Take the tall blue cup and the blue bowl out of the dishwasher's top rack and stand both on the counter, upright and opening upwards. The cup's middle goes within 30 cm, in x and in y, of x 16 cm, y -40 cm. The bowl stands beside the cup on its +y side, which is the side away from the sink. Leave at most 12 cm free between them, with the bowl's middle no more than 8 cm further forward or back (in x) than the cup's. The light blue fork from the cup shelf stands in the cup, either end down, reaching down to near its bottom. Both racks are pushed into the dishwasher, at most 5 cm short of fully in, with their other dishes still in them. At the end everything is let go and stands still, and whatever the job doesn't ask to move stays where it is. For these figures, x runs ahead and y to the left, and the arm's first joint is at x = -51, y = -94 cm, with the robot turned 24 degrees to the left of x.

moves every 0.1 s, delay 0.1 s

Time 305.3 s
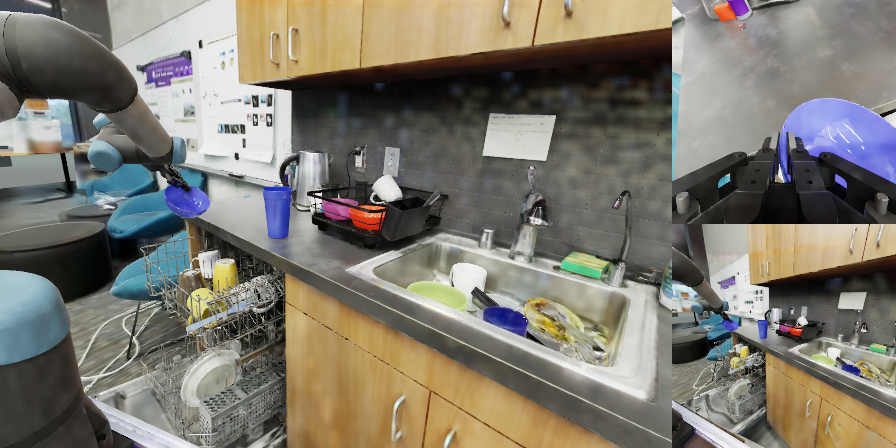C516 R376555529545573551548529417007

R499492501
R499494501
R499496500
R500498500
hold
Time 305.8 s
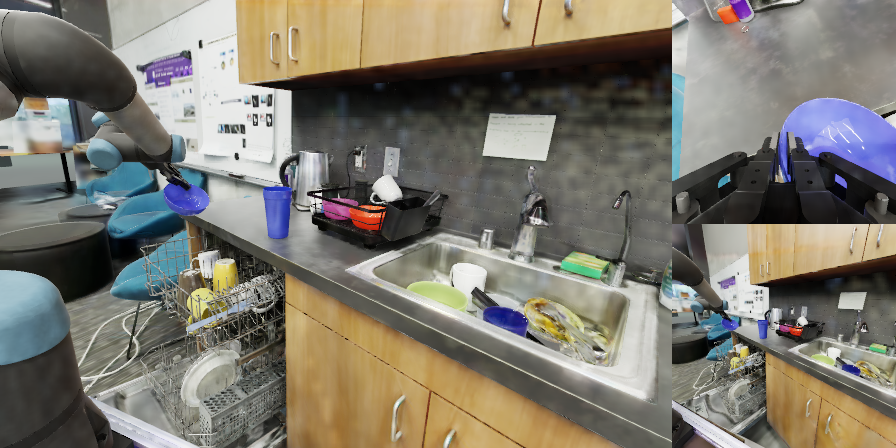C516 R376553529544573552548530417007

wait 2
R502501501
R506504503500497498494
R513508506499494495494
R521514509497491492494
R528519511496489490494
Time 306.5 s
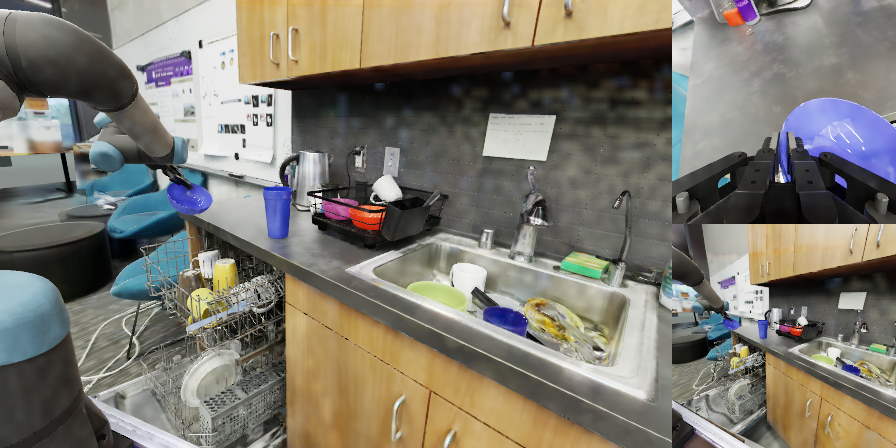C516 R378553530544571555553529420007

R534524512495487488494
R538526512494485486494
R540527511494485485494
R541527509494485484494
R542528506494486483494
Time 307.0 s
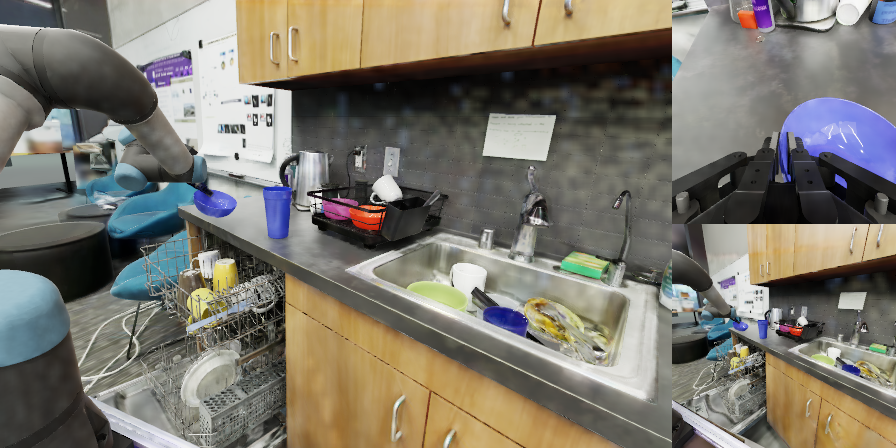C516 R393560536546565560573511432007

R541527504493486483494
R538525502493488484494
R534522501494489485494
R529520500495492487494
R523517499496493490494
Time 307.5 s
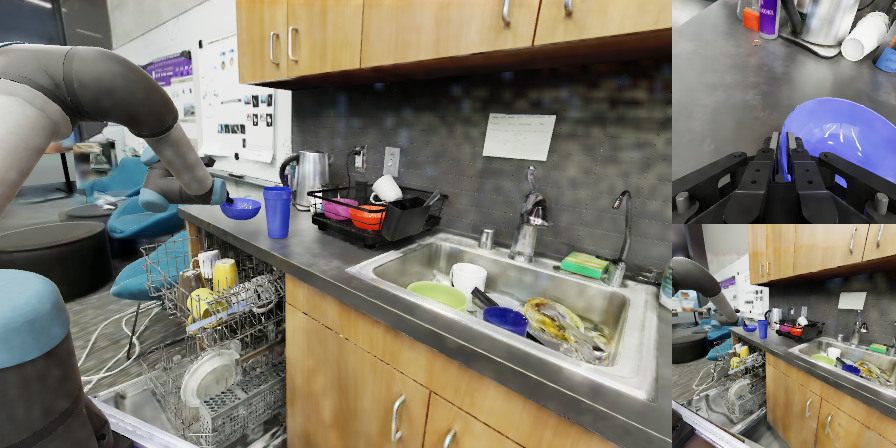C516 R410567538549558565584487448007

R515514498496496494494
R507511498497498497494
R503509499
R501508499
R501508499
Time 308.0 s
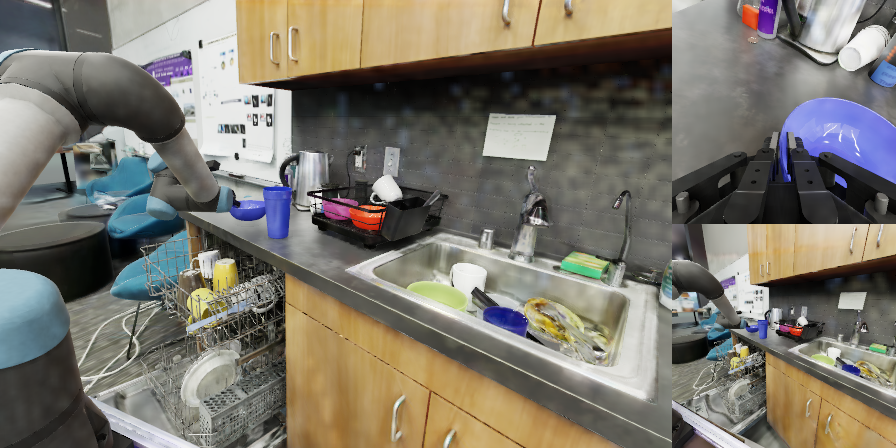C516 R415569537551556565585479452007

R501508499
R501508499
R500506499
R500503500
R500502500
hold
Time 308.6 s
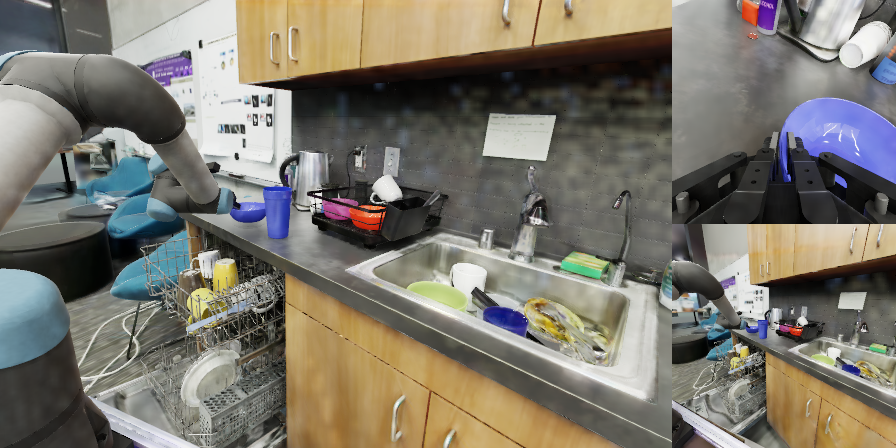C516 R415571537551557565585478452007

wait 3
R500501500
R500502500
R500503500
R500503500
R500503500
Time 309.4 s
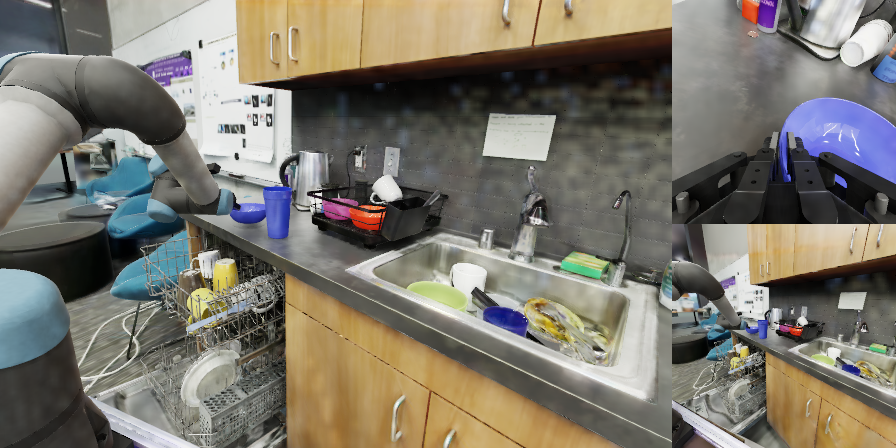C516 R415572537551557565585478452007

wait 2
R500501500
hold
R500502500
hold
R500502500
hold
R500502500
hold
R500502500
R500502500
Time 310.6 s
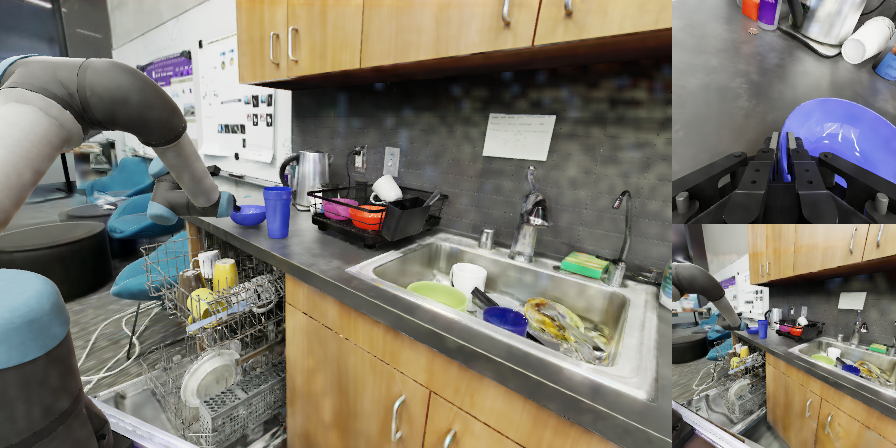C516 R415573537551557565585478452007

R500502500
R500502500
hold
R500502500
R500502500
R500502500
R500500500
hold
R500499500
R500498500
R499497500
R499496500
R499495501
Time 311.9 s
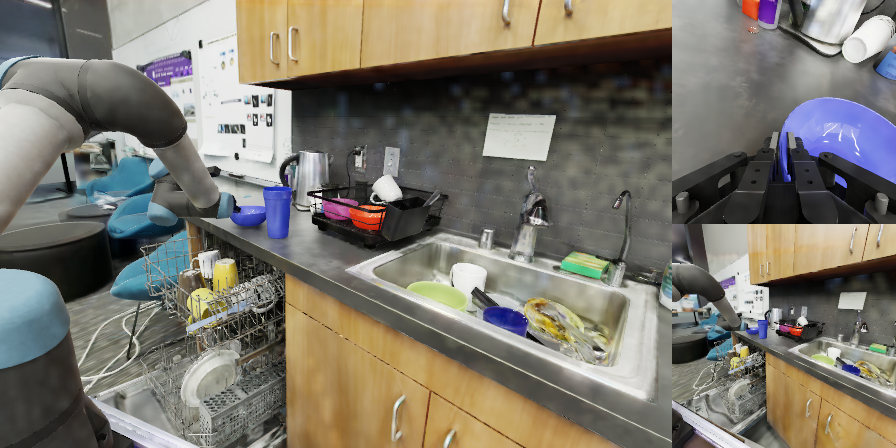C516 R415574537551557565585478452007

R499494501
R499494501
R499495500
R499494501
R499494500501500500530
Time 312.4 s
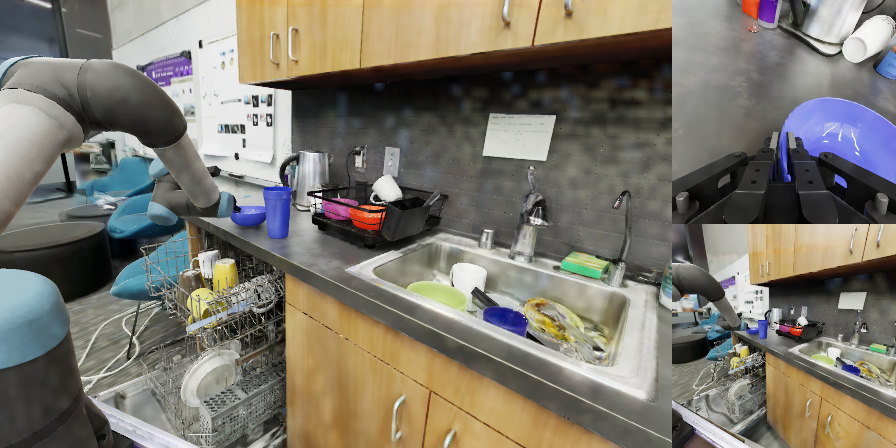C516 R415574537551557564585478452007

R499495500501500500530
R498496499501500500530
R498496499500500500518
R489480486500500500505
R481465473
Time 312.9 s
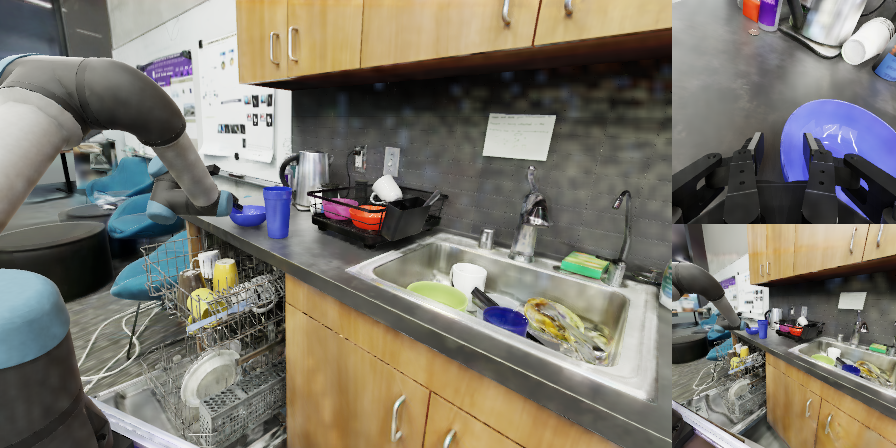C516 R414572537551557565585478452036

R475454462498502501500
R476455460496504501500
R478456458494505501500
R478456457494505501500
R478456457494505501500
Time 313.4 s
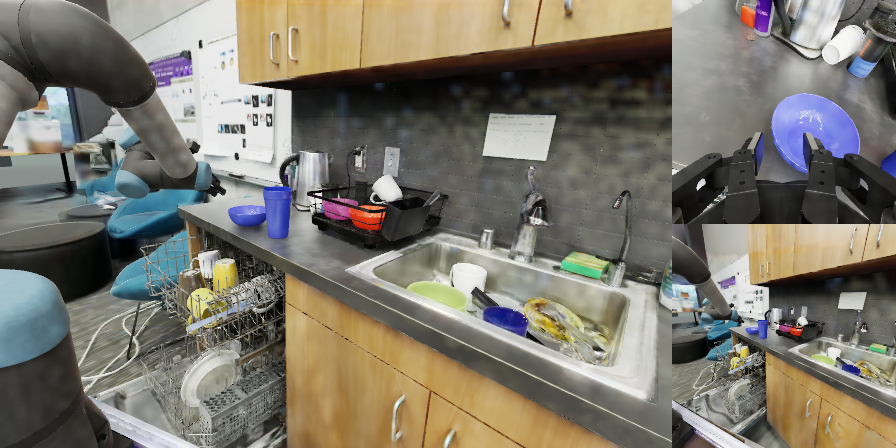C516 R404554520553561559583476450036

R478456457495505501500
R486473473497503501500
R494488488
hold
hold
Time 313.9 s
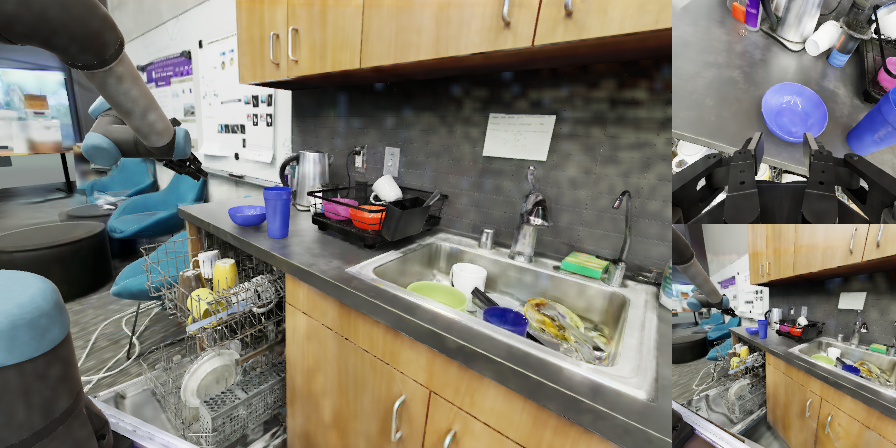C516 R398541508555565553581475447036

hold
R501507497
R503526487498501500500
R505552472495503501500
R508577454493505502500
R510593437492506502500
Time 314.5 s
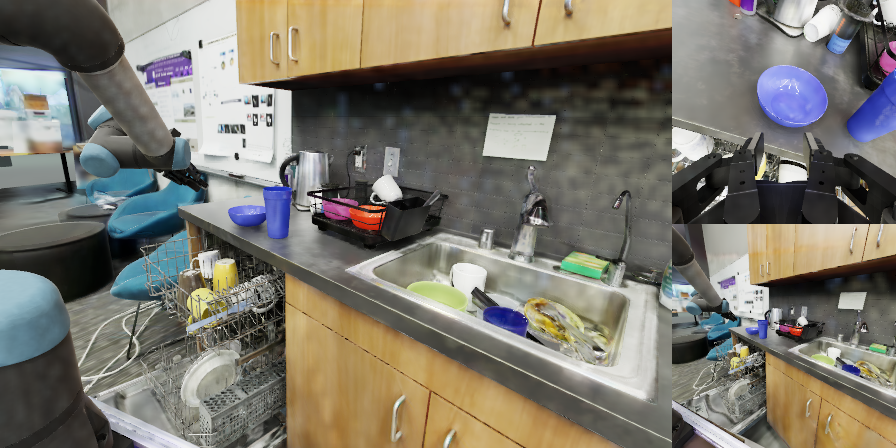C516 R399552501555567550580474446036

R513601420491507502500
R515600408490508502500
R516592398489509502500
R516580395490508502500
R516565398491508501500
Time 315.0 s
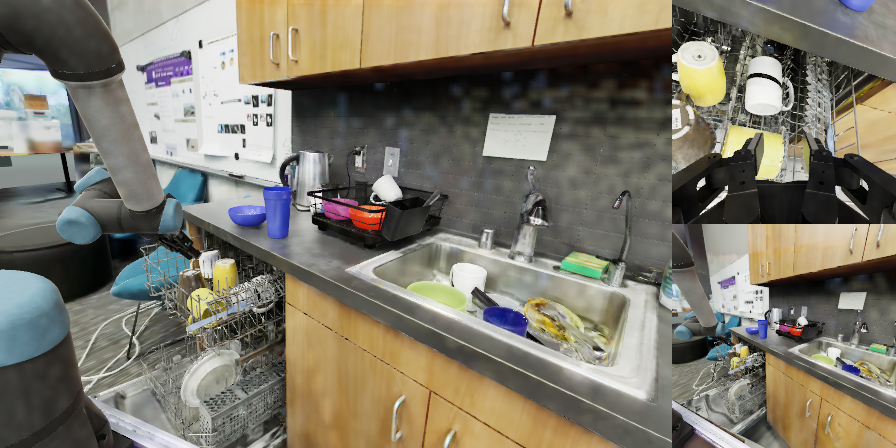C516 R405593463558575533574468441036

R514550409492506501500
R511534428494505500500
R507520454496503500500
R503510479
R501504495
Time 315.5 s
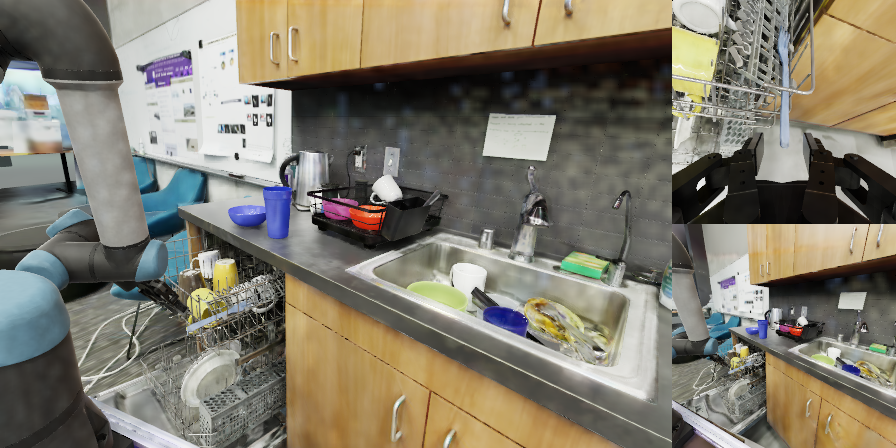C516 R410611430560577521570463439036

R500502499
R500502499
R500502499
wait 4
R503505501
R506510502
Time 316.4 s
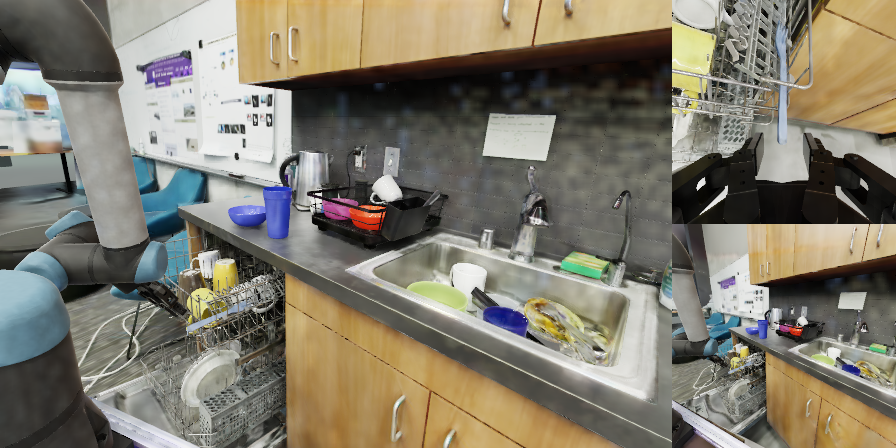C516 R411612429560578520570462439036

R508514503500501500500
R508513503
R507511503
R507509503
R504506502
